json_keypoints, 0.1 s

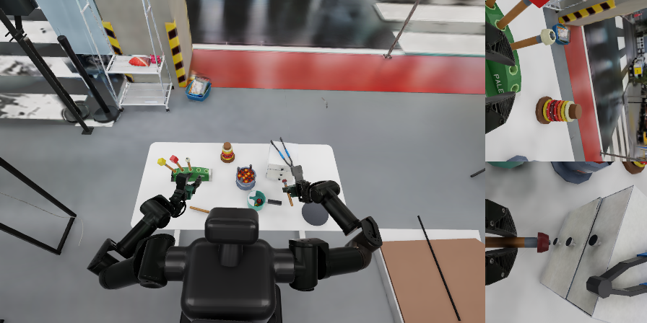R 497 -289 79, 52 19 -83, 30 -95 -3, 14. L 512 212 168, 88 -19 -44, -24 -97 -5, 36. Camera -169 -22 1339, 55 -1 -83, 1 -100 2
{"right": {"points": [434.7, -312.0, 179.1, 492.2, -273.4, 79.6, 502.3, -305.6, 78.7]}, "left": {"points": [406.5, 235.6, 220.8, 505.1, 185.3, 166.8, 518.5, 239.2, 169.7]}}

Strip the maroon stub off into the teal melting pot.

{"right": {"points": [437.4, -292.3, 184.7, 505.9, -255.0, 93.0, 512.4, -273.9, 92.3]}, "left": {"points": [384.1, 210.5, 212.9, 482.3, 154.9, 163.1, 499.2, 208.6, 168.8]}}
